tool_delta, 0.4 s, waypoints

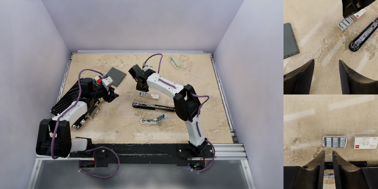R 8 878 511, 4 88 47, 97 7 -22, 14. L -161 829 462, 74 41 54, 60 -2 -80, 49. Camera 957, 0 88 47, 100 0 0

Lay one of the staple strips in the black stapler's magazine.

R498503515496504501500 L503501500499502502499
